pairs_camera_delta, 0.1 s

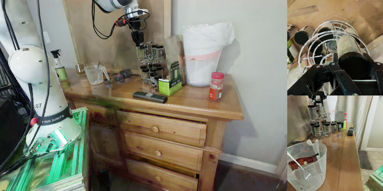R -25 -309 890, 21 85 48, -43 -37 83, 45. Camera 360, -10 -89 -45

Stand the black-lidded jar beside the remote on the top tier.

position x=+1 y=+13 z=+5 rotation rx=+0.5 ry=+0.4 rz=-0.4 grip=-41
